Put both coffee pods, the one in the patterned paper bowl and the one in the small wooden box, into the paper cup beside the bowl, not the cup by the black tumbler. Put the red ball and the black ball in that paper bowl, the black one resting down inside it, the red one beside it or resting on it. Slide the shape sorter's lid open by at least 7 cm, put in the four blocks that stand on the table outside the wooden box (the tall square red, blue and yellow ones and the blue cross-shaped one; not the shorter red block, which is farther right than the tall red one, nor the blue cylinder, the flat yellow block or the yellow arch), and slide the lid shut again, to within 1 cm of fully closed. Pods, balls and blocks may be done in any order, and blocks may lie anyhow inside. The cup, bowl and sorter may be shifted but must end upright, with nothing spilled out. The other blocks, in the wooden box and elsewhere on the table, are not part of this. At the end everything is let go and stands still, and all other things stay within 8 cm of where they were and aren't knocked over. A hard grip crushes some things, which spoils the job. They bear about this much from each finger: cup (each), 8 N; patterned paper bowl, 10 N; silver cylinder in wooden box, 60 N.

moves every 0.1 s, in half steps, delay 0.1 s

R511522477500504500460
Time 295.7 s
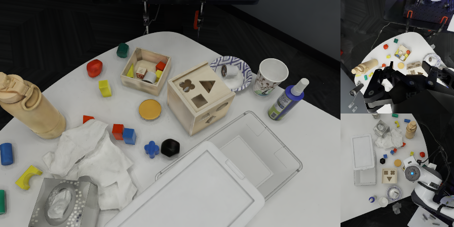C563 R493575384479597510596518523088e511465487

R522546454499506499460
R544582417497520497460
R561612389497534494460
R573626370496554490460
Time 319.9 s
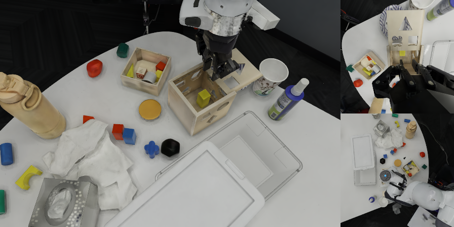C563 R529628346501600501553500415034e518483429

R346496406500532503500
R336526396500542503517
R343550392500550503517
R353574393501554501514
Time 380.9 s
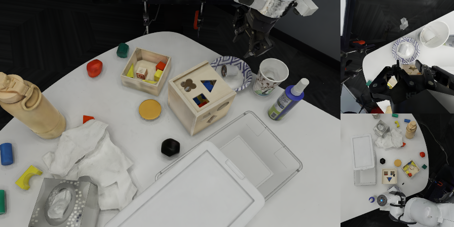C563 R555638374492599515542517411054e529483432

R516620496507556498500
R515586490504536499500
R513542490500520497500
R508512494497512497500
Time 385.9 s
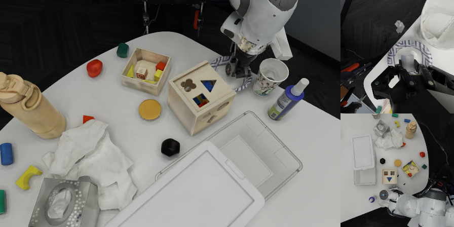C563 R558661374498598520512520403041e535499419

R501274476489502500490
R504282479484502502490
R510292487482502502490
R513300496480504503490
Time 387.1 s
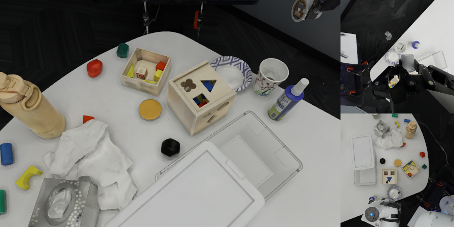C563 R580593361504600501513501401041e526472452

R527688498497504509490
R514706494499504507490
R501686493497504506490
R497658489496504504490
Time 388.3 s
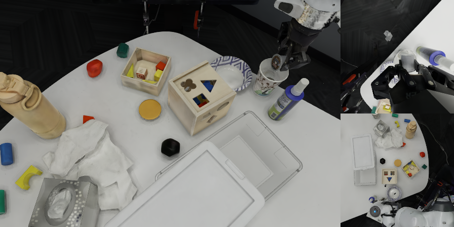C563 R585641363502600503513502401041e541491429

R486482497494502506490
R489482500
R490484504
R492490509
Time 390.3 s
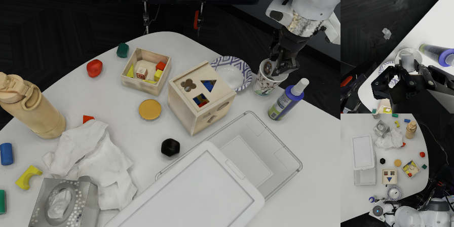C563 R583649364500600501511501401041e543495426

R506506491
R506506491
R506506491
R506506491
R504506490
R504506493500500500514
R503508494501500499506
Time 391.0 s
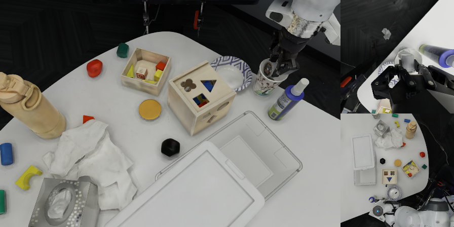C563 R583649364500600500511500401041e543496426

R501508499501500499506
R501506499
R500504500
R500504500
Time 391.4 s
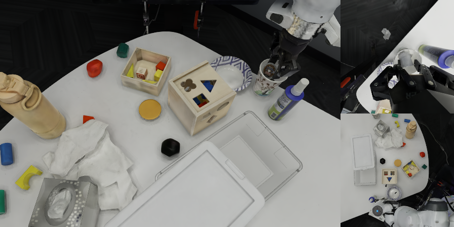C563 R583650363500600500511500401047e543496425

R499504501
R499504501
hold
hold
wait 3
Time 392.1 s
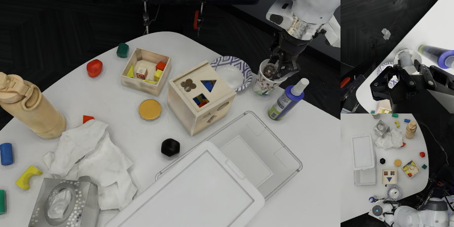C563 R583650363500600500512500401047e543496425

hold
hold
hold
R493466513
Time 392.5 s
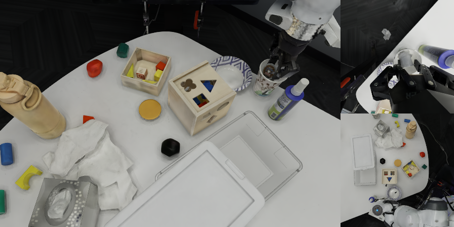C563 R583650363501600500511500401047e543496425

R489430523
R488394521
R489362520
R479360505
R466374492
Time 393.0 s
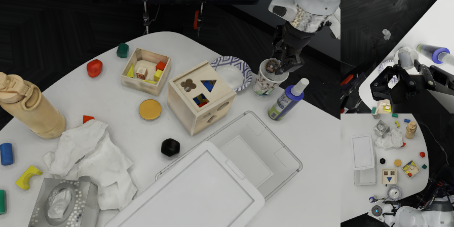C563 R583642362501600500511500401047e540491428

R432374464501506501500
R403368439501510501500
R380366422501516501529
R373368415499520501529
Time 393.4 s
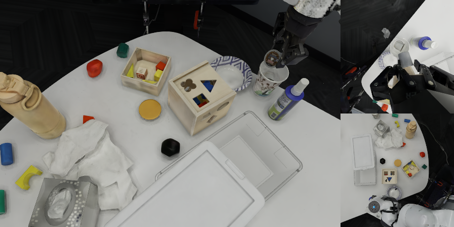C563 R573626355501600501508501400048e534484434

R373380415500524500526
R376392418500526500517
R376408415500530500507
R373420413501530501500
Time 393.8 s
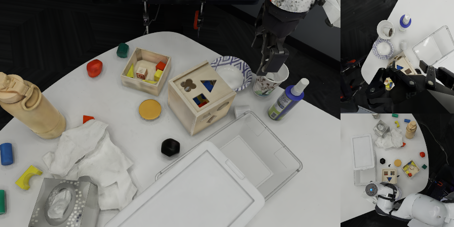C563 R553611340501600500496500400076e525480435

R369438408501532501500
R367456401501534501500
R370492393501534501500
R373522384503534500500
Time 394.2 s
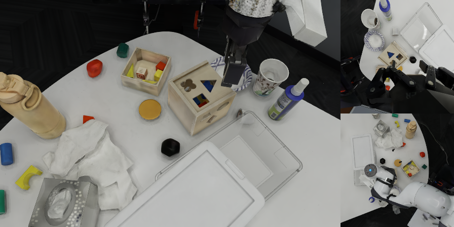C563 R531603326500600500479500402076e520482431

R381570390503534500500
R390604398501532501500
R413640418501530501500
R434658430500530503500
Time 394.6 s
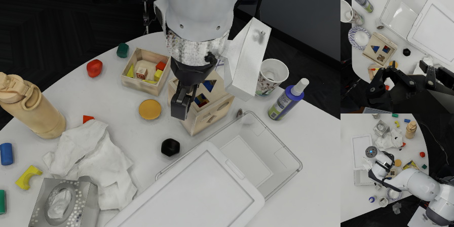C563 R511615313501600501462502407076e516494419

R460668441497528503500
R474668449496528504500
R488648458496524504500
R497628463494520503500
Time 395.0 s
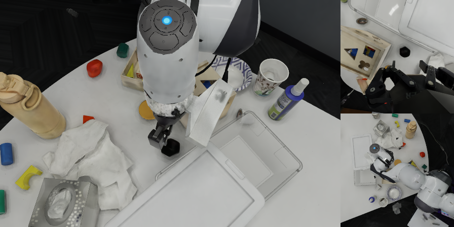C563 R503643309502600503452503413076e514512407

R502586469494514503500
R505552472494510503500
R507510479494508503500
R507484487493506502500
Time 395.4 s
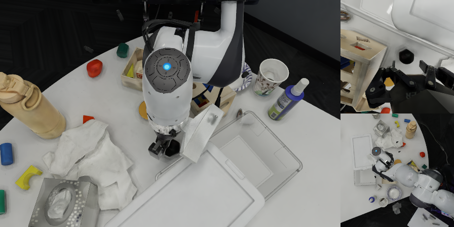C563 R503661309501600503448503415076e514525402

R507470487493506502500
R508468489496506501500
R508470491496506501500
R507470493496506501500
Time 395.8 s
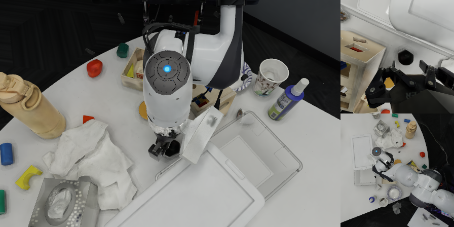C563 R502662308501600502447502415076e514526402

R507470493496506501500
R507470493496504501500
R508472497
R507478501
R504486504
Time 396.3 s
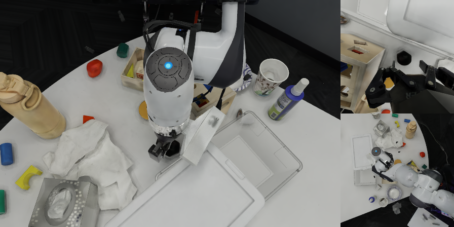C563 R503659307501600500446501416076e514525402

R502494507
R497500506
R494504503
R494504500
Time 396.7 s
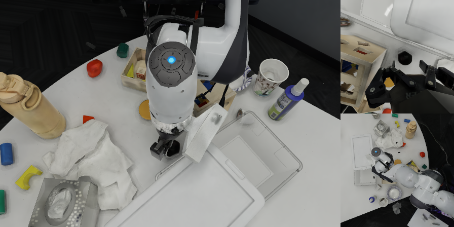C563 R504658307501600500445501416076e515523403

R496502499
R494500497
R494500497
R494500497
R497500497
hold
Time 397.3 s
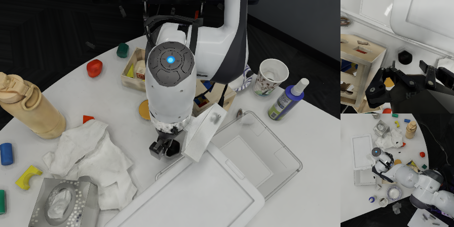C563 R504658308501600500445500416076e515523403

hold
hold
hold
hold
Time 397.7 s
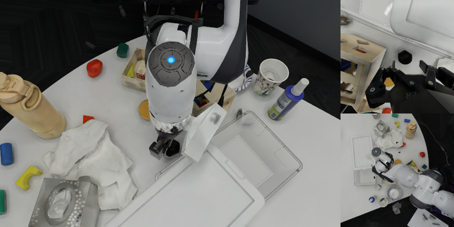C563 R503658308500600500446500416076e515523403

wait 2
R501528487
R501556479
R500584480
R498604484
R498592490
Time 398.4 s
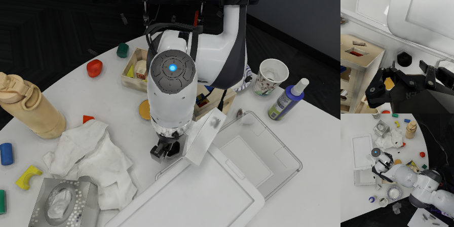C563 R504663307500600500446500416076e515527402

R497572489
R498542493
R499518499
R500508500
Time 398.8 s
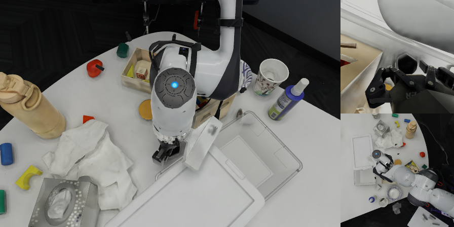C563 R504672307499600501447500415076e515535400

R500504500
R500506503
R500506503
R500506503
R500506503
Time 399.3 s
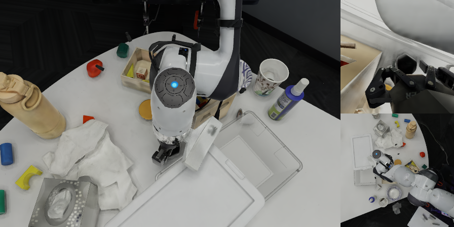C563 R503673307498600500447500415076e515536400

R503506503501502496460
R506504503500502497460
R504504501500500497460
R504502501500500497460
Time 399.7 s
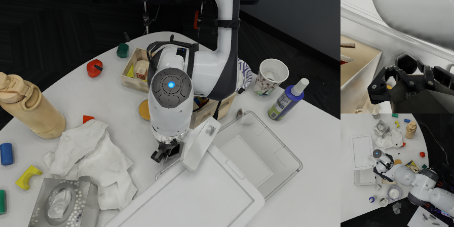C563 R503673307500600501446500416057e514536400

R503502500499500499460
R503502500500500500460
R503502500500500500460
R503502500500500500460
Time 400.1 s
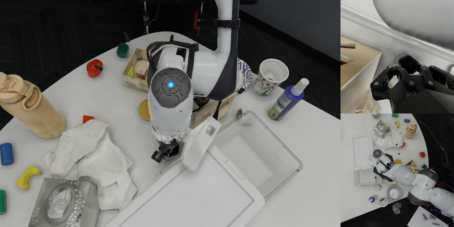C563 R503673307500600500446500416046e514536400

hold
hold
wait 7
R499462516
R499424530
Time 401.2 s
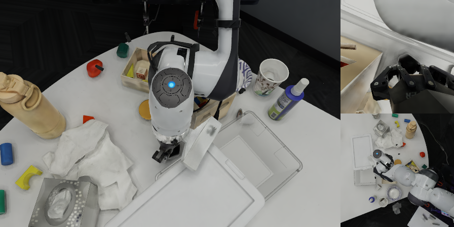C563 R504673307500600500445500416046e514535400

R500366534
R499316535
R505284538
R511274552
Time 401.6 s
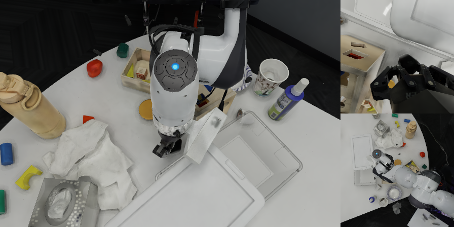C563 R505660307499600498445498416046e516524403

R522284572507498498490
R531298589507498498490
R544324613508496500490
R555342629507496501490
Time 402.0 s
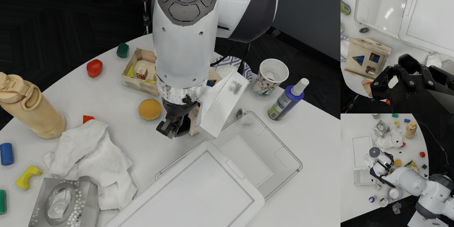C563 R510630311501600497446499416046e519502413

R563382642507460504490
R566412648506424506490
R560444639503394506490
R553464624501378504490
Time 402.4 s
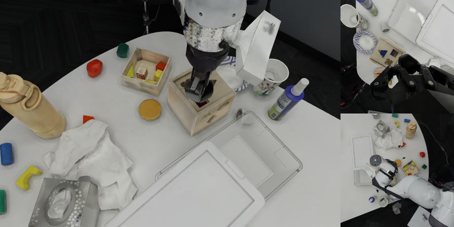C563 R522615326502600500467501406046e521486426

R545480608499370504490
R544488598497366503490
R541498593497364503490
R539502589494364503490
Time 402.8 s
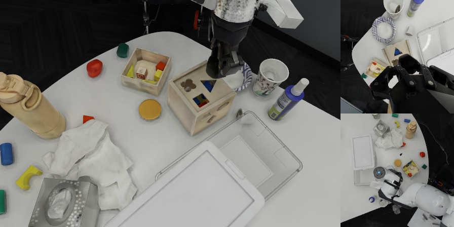C563 R533615341502600502531501405046e520480435

R536510583494364503490
R536518580494362503490
R535526576494362503490
R535532573494362503490
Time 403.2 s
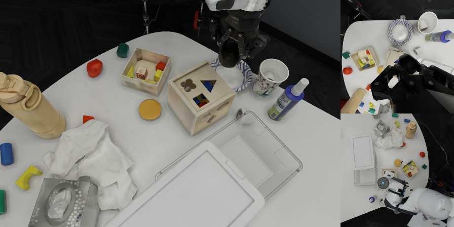C563 R542620353502600502585499447046e520478438

R535540567494362503490
R533548563494362503490
R536562558496362501490
R537574553496364501490
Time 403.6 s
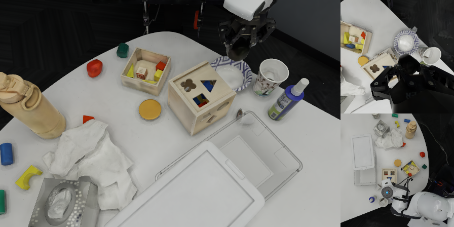C563 R550628364501600502599499515046e521478437

R540592545496364501490
R544606538496362499490
R544618521496366499490
R542628505499370499490
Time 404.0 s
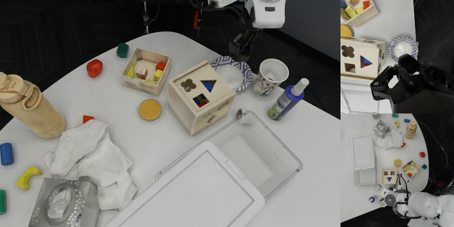C563 R557642374500600501566499575046e523485429

R530608487499388499490
R515590473496404499490
R501548470494432500490
R494514475494452500490
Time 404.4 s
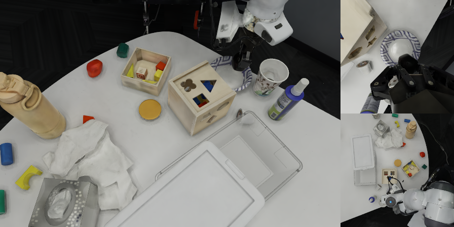C563 R562659377500600503518497598046e524496418

R494494477494470500490
R494486477494482500490
R494484480494488500490
R494486480494492500490
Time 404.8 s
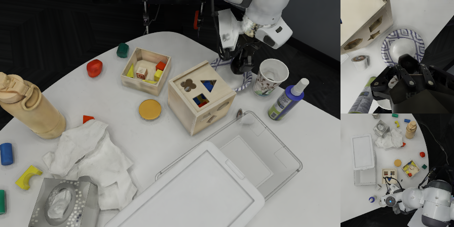C563 R561661376500600503504497600046e525498416

R494486483494494500490
R494486483494494500490
R494486486496496501490
R496488490
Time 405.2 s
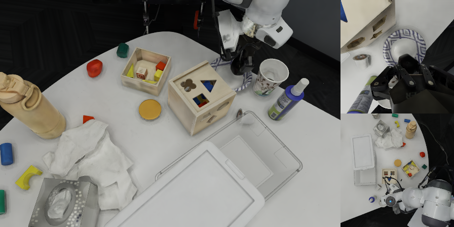C563 R561661375500600502502498600046e524498416

R499490496
R500492500
R501496504
R500498506
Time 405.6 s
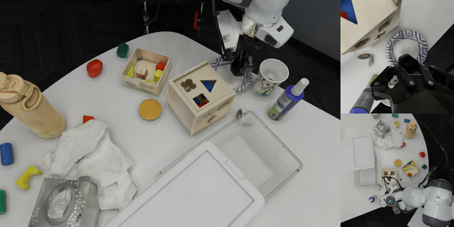C563 R561659373500600500501500600046e523498416

R500500506
R497500506
R497500506
R496500504
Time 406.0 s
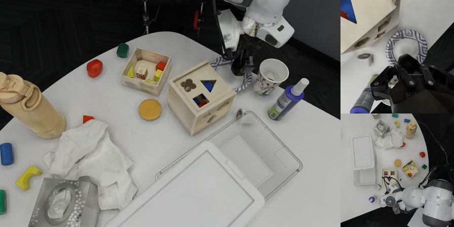C563 R561659373500600500501500600046e523498417

hold
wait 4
R500538497
R500578494
R501590493
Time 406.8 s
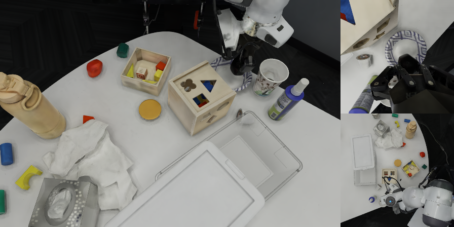C563 R560660374499600501501499600046e524498416

R508594489
R511572489
R508548491496498496490
R508530489496498496490
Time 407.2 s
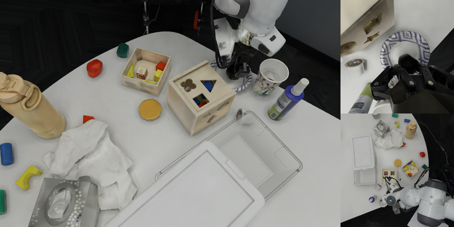C563 R559669376498600503502497600046e526504413

R507520487496498496490
R508518486
R508518486
R507518487
R507518487
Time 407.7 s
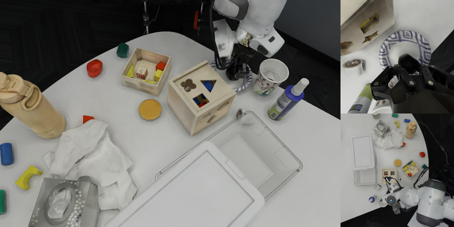C563 R559670376499600502501498600046e527506412

R506518489496500499514
R506516491497500500514
R504512496499500499514
R504504499500500500507
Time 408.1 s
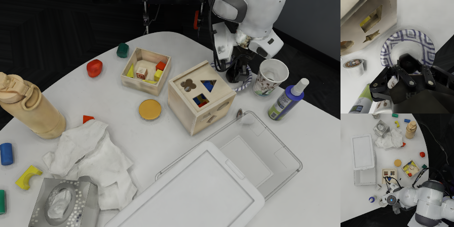C563 R560672375500600501501499600056e528507411

hold
hold
hold
hold
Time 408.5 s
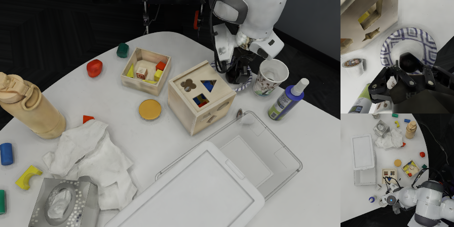C563 R560672374500600500501500600059e528508411

hold
hold
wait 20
R493466513
R486430526
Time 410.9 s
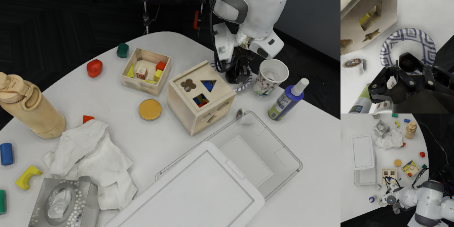C563 R560672375500600501501499600059e528507412

R488414521
R490410513
R505412469
R519416432
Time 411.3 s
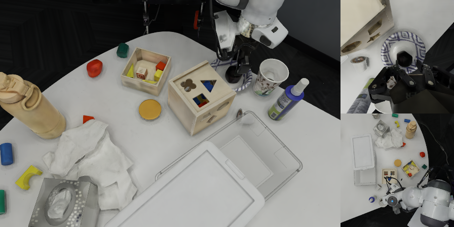C563 R559661376500600500502500600059e524499416

R528430396492490503500
R535446372486484506500
R536470365476474510500
R541488364470468513500
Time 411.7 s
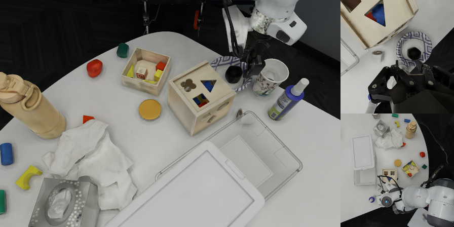C563 R562649362497600495498505600059e522494419

R538516361465462516500
R538540358465464516500
R530572384470470510500
R523596411476476505500
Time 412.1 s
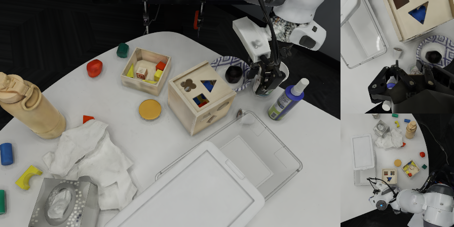C563 R565646344491597478480520596059e529497419

R514588455486484500500
R510568487490490499500
R511542494494494497500
R517522491494496497500
